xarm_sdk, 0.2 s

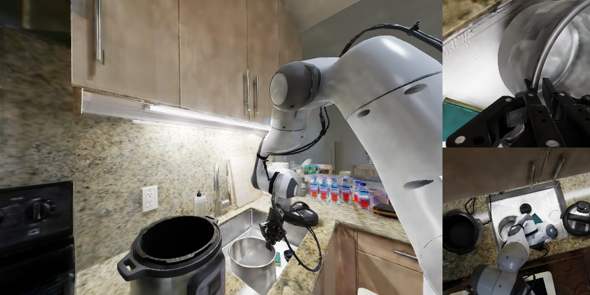R 397 -268 4, 14 31 -94, 50 80 34, 10. Camera 117 321 436, 69 -73 1, -73 -69 -2
arm.set_servo_cartesian([397.4, -268.2, 4.4, 160.4, -2.5, 148.8])
arm.set_gripper_position(119)

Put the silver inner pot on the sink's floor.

arm.set_servo_cartesian([415.4, -276.7, -0.2, 158.7, 0.0, 149.9])
arm.set_gripper_position(0)
